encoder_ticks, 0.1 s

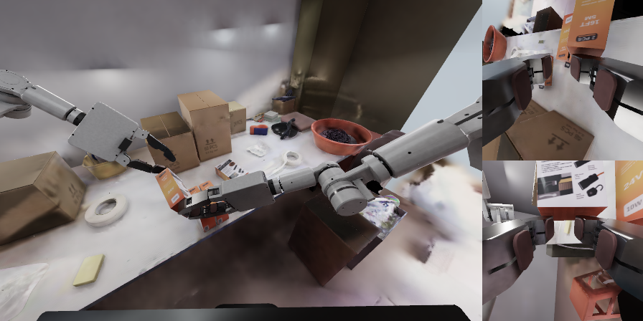R joints 5 73 139 108 81 20 -105, 372 188 186, -4 94 -33, 23 -31 -92, 45. L joints -23 37 18 -62 34 -86 -47, 550 291 235, 7 -71 -71, -57 55 -61, 45. Torso joints 121. Base. Camera 56 2 639, 79 1 -62, -1 -100 -2
2108,2873,3625,3281,2971,2278,856,45,1784,2473,2256,1344,2440,1069,1510,45,121,0,0,2048

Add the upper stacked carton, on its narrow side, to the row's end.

2082,2882,3601,3279,3002,2335,814,45,1793,2460,2253,1331,2442,1074,1520,44,121,0,0,2048
